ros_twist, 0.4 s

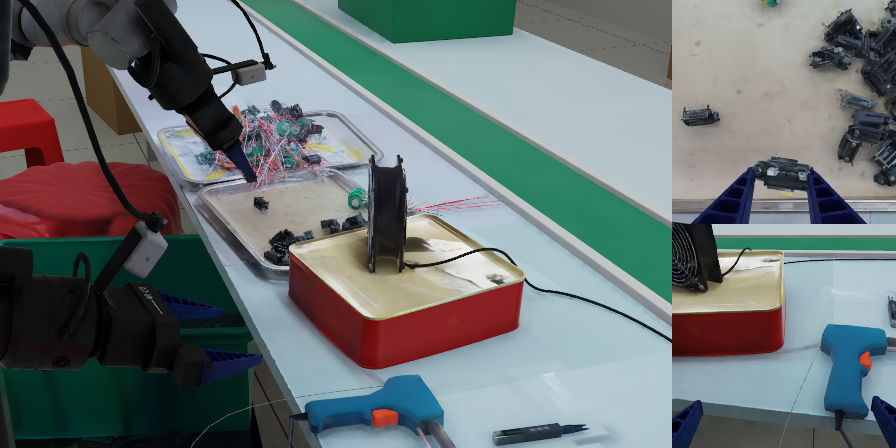R 250 -211 99, 96 15 -25, 15 -99 -1, 103. L 386 239 103, 57 6 -82, 10 -99 0, 33. Camera 61 -1053 603, 31 86 -41, 94 -34 0

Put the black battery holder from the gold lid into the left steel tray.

right_twist: {linear: {x: 0.073, y: 0.044, z: 0.017}, angular: {x: 0.36, y: 0.40, z: 0.18}}
right_gripper: {position: 0.089}
left_twist: {linear: {x: -0.023, y: 0.256, z: -0.013}, angular: {x: 0.01, y: -0.01, z: 0.41}}
left_gripper: {position: 0.000}
